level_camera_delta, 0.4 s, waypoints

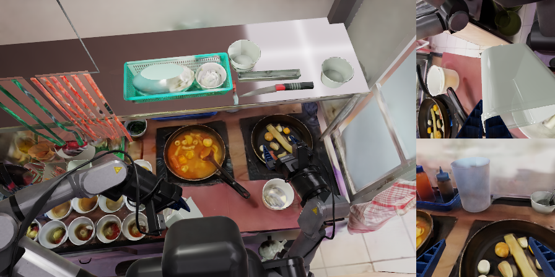R 229 941 408, -35 31 88, 93 5 36, 101. L -84 899 173, 66 70 -27, -75 61 -26, 3. Camera 1089, -2 91 41, 100 2 0

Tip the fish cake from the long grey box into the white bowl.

R500500500500500500501 L498478511523518519498
